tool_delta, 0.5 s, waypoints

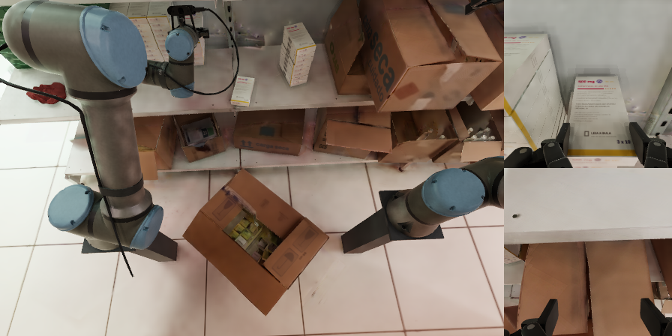R 543 430 602, -2 87 49, 100 1 4, 88. L -233 699 886, -6 50 86, 100 0 7, 67. Camera 853, -1 91 42, 100 1 0

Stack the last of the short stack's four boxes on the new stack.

L488487516500500500501
